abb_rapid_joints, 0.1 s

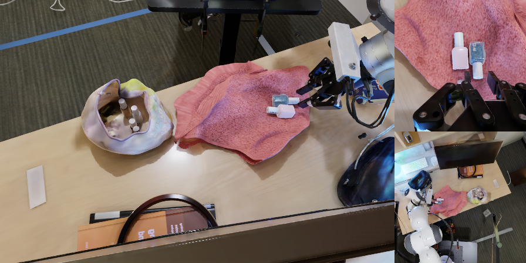R joints 15 45 9 -98 -38 119 -40, 576 145 50, -6 -50 -86, -100 6 3, 35. Camera 965 -126 607, -45 0 -89, -2 100 1
MoveAbsJ [14.9,44.6,9.4,-97.6,-38.0,119.4,-40.3], vmax, fine, tool0;
g_MoveTo 35.0;

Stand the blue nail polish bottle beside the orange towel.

MoveAbsJ [14.9,46.3,9.0,-96.8,-38.3,120.5,-39.9], vmax, fine, tool0;
g_MoveTo 35.8;
